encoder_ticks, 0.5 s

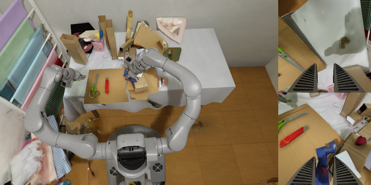R joints 84 -31 -113 -89 133 -66 -10, 553 -1 129, 33 32 -89, 74 -68 4, 46. L joints -81 73 115 -97 106 -69 24, 617 372 83, 52 -16 -84, 50 86 14, 45. Camera -147 -30 1165, 47 -3 -88, -8 -100 -1
3005,1695,768,1035,3561,1295,1936,46,1121,2877,3358,942,3250,1265,2318,45

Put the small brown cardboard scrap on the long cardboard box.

3003,1823,712,995,3769,1466,1744,9,1170,2789,3418,1222,3365,1325,2555,45
